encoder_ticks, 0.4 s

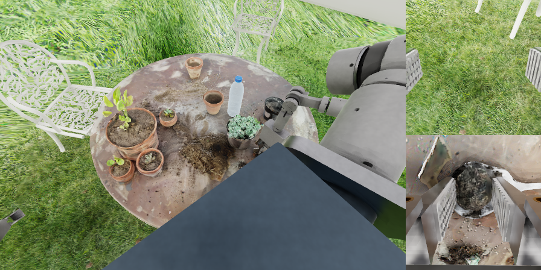R joints -123 57 96 -118 49 76 108, 230 -533 34, 0 0 -100, -100 -3 0, 31. L joints 74 105 -97 -70 12 35 -20, 602 454 42, 73 2 -68, 2 -100 -1, 81. Torso joints 194. Base. Head -36 54. Camera 47 -36 817, 45 -35 -82, -59 -81 1
643,2694,3145,708,2607,2917,3282,31,2890,3237,948,1255,2189,2451,1824,81,194,0,0,2048,1643,2668

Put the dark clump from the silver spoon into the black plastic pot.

621,2660,3183,680,2649,2929,3290,30,2890,3237,948,1255,2189,2451,1824,81,194,0,0,2048,1644,2666
